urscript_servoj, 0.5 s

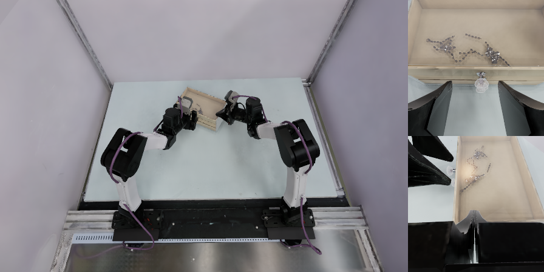R joints 18 114 60 40 -42 -10, 450 -39 121, 48 86 -18, 88 -48 2, 0. L joints -24 109 52 37 2 1, 461 92 91, 84 -42 -33, -45 -89 0, 61. Camera -177 4 972, 51 2 -86, -1 -100 -3
servoj([0.3193, 1.9875, 1.0526, 0.6949, -0.7260, -0.1738]) # right
rq_move(255) # right
servoj([-0.4247, 1.9048, 0.9147, 0.6387, 0.0381, 0.0139]) # left
rq_move(74) # left

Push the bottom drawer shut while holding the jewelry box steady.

servoj([0.3206, 2.0030, 1.0489, 0.6858, -0.7266, -0.1777]) # right
servoj([-0.4287, 1.9652, 0.9949, 0.6441, 0.0511, 0.0177]) # left
rq_move(73) # left
